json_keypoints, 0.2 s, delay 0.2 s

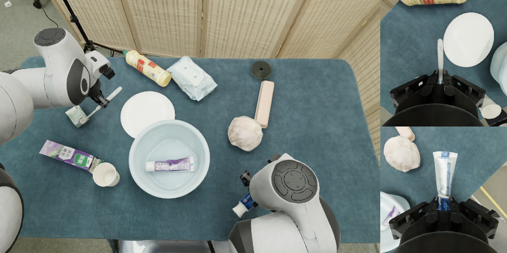R 329 -191 142, 5 -8 -100, -66 -75 3, 26. L 586 340 100, 1 -1 -100, -58 -82 0, 11. Camera 234 -8 851, 37 4 -93, 11 -99 0
{"right": {"points": [322.5, -181.6, 262.0, 343.8, -173.6, 141.9, 313.2, -208.5, 143.1]}, "left": {"points": [585.7, 341.3, 220.2, 577.5, 327.4, 100.3, 595.4, 352.9, 100.2]}}

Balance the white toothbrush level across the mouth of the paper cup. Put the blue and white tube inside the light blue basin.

{"right": {"points": [351.3, -24.9, 291.1, 375.4, -40.4, 174.2, 361.4, -54.7, 174.9]}, "left": {"points": [555.4, 333.0, 265.9, 550.4, 323.7, 146.0, 559.8, 341.4, 145.9]}}
